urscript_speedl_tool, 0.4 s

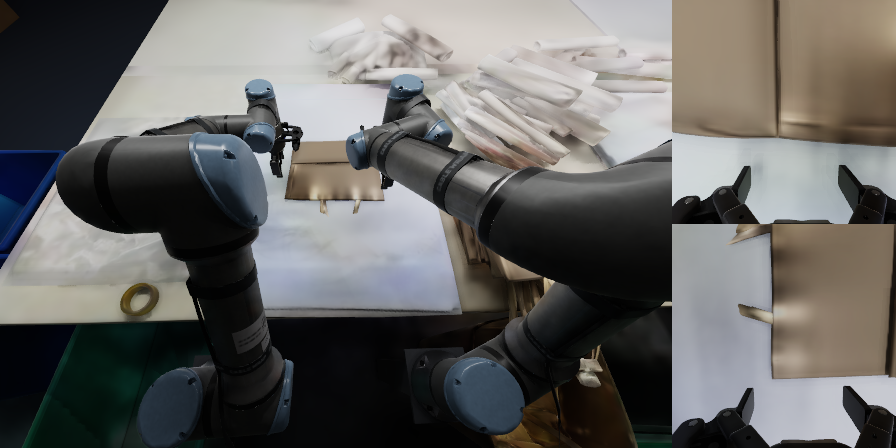R 159 653 518, -1 100 -4, -3 4 100, 88. L -201 724 621, 0 100 0, 3 0 -100, 87. Camera 751, 1 88 47, 100 -1 0

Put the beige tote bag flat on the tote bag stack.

speedl(in_tool([-0.046, 0.131, 0.097, -0.02, -0.01, 0.00]), a=5) # right
rq_move(0) # right
speedl(in_tool([-0.001, 0.000, -0.001, 0.00, 0.00, 0.00]), a=5) # left
rq_move(1) # left
